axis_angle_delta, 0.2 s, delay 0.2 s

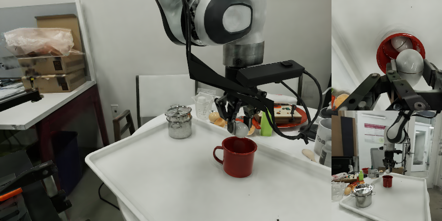R 623 -100 140, 0 -2 -100, -91 40 -1, 39. Camera 158 -371 423, 58 71 -39, 75 -66 -7

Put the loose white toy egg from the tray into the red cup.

position: 0.7 0.2 -0.9; rotation: 0.82 0.07 -0.57 1.7; gripper: 0.0
